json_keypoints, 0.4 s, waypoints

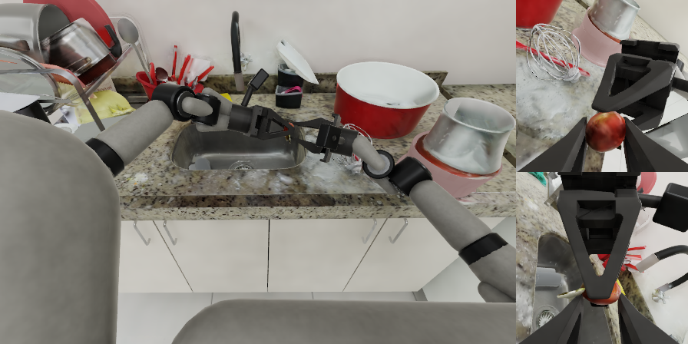R 540 -7 178, 41 91 -5, 59 -22 78, 28. L 540 9 181, 5 -95 -31, -80 -23 55, 28. Base. Camera 65 59 532, 70 3 -72, 2 -100 -2
{"right": {"points": [489.9, -116.4, 184.2, 525.5, -2.1, 159.0, 553.7, -12.7, 196.3]}, "left": {"points": [533.2, 123.0, 218.1, 520.3, 3.6, 194.5, 559.0, 14.5, 167.8]}, "base": [0.0, 0.0, 0.000]}

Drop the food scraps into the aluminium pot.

{"right": {"points": [489.9, -116.4, 184.2, 527.4, -2.8, 161.3, 551.8, -12.0, 193.7]}, "left": {"points": [533.6, 123.4, 218.7, 509.9, 0.8, 202.9, 570.5, 17.8, 161.1]}, "base": [-0.1, -0.1, 0.000]}
